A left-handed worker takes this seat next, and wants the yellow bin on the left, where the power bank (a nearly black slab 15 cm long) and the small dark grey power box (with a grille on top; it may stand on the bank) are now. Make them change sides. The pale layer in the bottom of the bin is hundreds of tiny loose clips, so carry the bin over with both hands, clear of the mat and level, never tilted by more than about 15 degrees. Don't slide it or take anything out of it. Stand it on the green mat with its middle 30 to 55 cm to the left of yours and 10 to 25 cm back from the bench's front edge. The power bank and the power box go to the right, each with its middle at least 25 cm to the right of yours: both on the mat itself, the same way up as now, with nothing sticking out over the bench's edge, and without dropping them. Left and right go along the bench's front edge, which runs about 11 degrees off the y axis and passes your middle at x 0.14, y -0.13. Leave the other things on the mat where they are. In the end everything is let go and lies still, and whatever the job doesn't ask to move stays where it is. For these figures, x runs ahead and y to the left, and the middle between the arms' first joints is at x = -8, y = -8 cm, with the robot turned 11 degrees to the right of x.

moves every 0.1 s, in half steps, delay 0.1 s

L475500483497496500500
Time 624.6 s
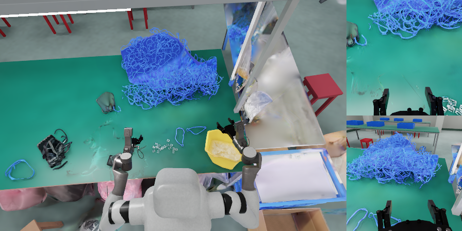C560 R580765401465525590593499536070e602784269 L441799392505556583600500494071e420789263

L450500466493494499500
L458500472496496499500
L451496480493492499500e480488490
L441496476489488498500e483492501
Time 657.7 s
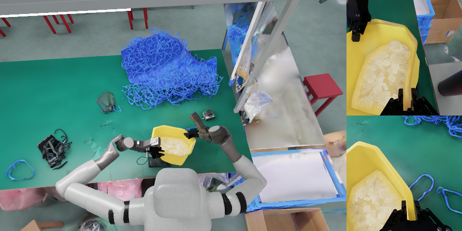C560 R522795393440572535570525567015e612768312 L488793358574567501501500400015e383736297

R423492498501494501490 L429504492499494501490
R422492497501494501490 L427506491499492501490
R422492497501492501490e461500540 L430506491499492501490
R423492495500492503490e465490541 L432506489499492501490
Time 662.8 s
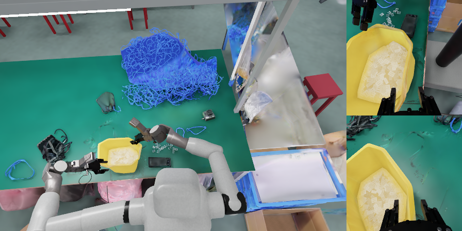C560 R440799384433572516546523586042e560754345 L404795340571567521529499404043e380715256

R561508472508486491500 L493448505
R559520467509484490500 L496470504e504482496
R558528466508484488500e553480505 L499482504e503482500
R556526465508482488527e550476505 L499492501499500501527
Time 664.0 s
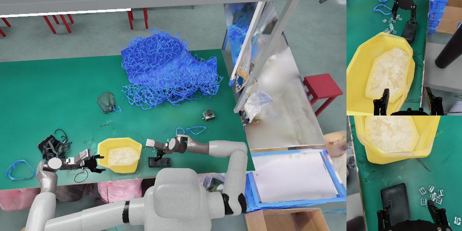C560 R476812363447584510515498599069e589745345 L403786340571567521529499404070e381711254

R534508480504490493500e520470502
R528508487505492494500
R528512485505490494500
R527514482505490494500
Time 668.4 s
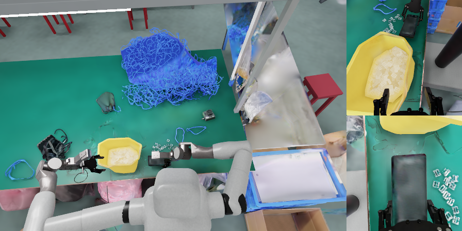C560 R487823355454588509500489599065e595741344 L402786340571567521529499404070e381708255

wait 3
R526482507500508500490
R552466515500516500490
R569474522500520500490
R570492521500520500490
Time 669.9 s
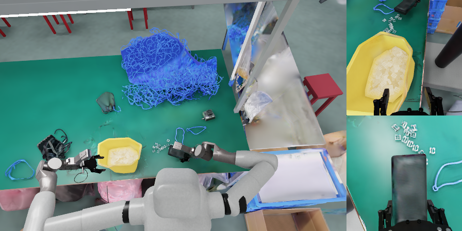C560 R521819366460588526536489593065e621737325 L402786340571567521529499404070e381708255

R573504518499522499490
R573504518499522499490
R570502518500522500490
R573500518499522499490e527496449
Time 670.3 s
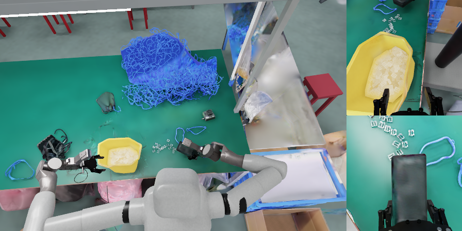C560 R536819370465588532550489586065e627735316 L402786340571567521529499404070e381708255

R573498518499522499490e525496452
R573500518499522501490
R573500518499522501490
R575498519499522499490
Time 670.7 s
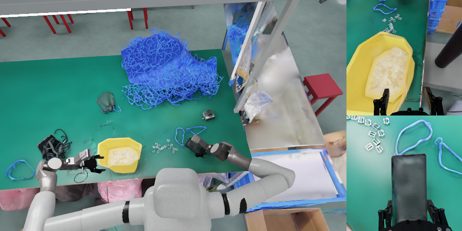C560 R549818374469588536562490578065e632733307 L402786340571567521529499404070e381708255

R573500521499524499490
R575504525501524499490
R573508523501522499490
R567524518499520499490
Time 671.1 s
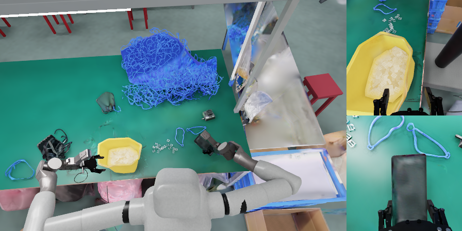C560 R563818378475588541573489567065e635731301 L402786340571567521529499404070e381708255

R557534514499518499490
R547536508499514499490
R533528503497510500490
R523528502497506500490
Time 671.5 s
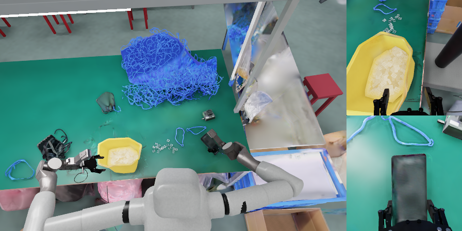C560 R573823382480588544580489559065e635731299 L402786340571567521529499404070e381708255

R516530501
R511528497499502499490
R507524495
R506522497
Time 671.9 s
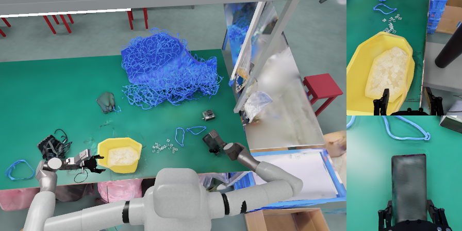C560 R576827382481588544582489557065e635731299 L402786340571567521529499404070e381708255

R506522497
R503516497
R501516496
R503518497
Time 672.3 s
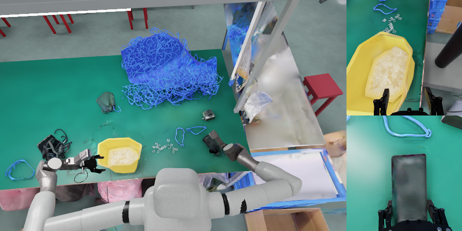C560 R576830382481588544582489557065e635732300 L402786340571567521529499404070e381708255

R503516497
R503510497499502499514
R503506497499502499505
R501506496
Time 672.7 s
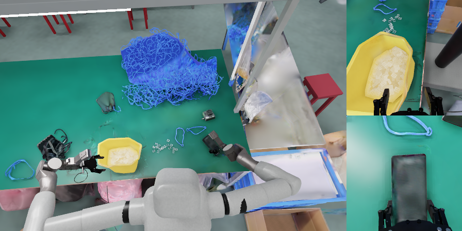C560 R577831383481588544582489556067e634733301 L402786340571567521529499404070e381708255

R501506496
R501506493
R503506494
R501506496
R501504496
hold
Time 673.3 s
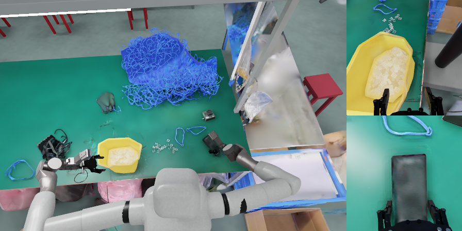C560 R576832382482588544582489556069e634733301 L402786340571567521529499404070e381708255

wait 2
R503492497
R501484496
R501472496
R500464497
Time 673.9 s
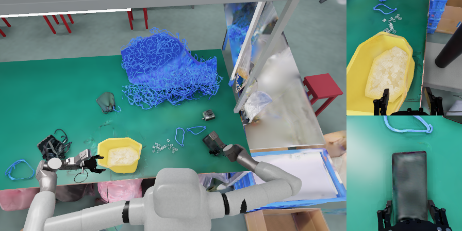C560 R577830381482589543582489556069e635732299 L402786340571567521529499404070e381708255

R502436491
R502410486
R503400494
R500408500
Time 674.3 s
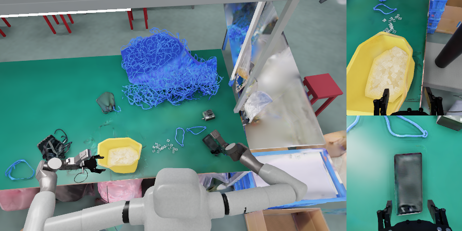C560 R578818378482589542582490556069e637728294 L402786340571567521529499404070e381708255

R499444507
R498476509
R499494501
R499496501
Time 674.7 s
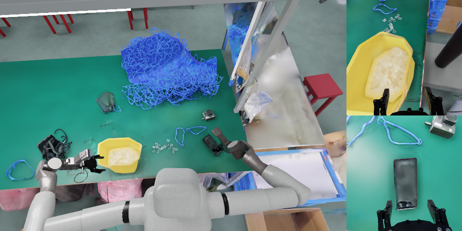C560 R578809378482588543582489556069e637726290 L402786340571567521529499404070e381708255

R499496501
R499496501
R499496501
hold
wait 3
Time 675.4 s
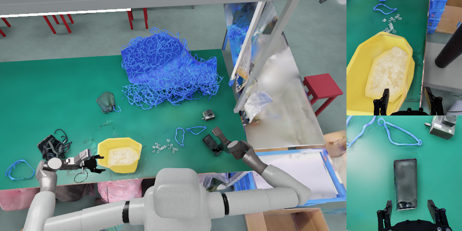C560 R578809378482588544582489556069e637726290 L402786340571567521529499404070e381708255

hold
hold
hold
hold
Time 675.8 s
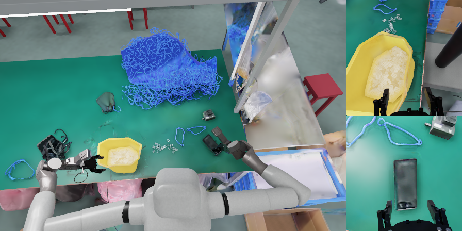C560 R578809378482588544582489556069e637726290 L402786340571567521529499404070e381708255

hold
hold
hold
hold
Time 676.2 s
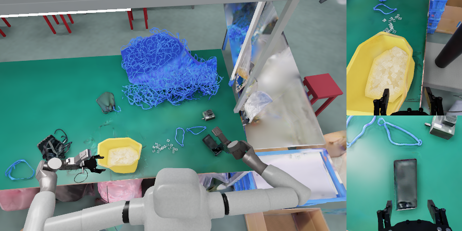C560 R578809378482588544582489556069e637726290 L402786340571567521529499404070e381708255

hold
hold
hold
hold
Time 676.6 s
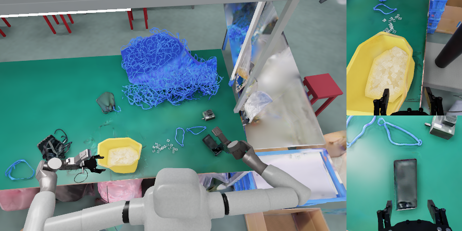C560 R578809378482588544582489556069e637726290 L402786340571567521529499404070e381708255

done
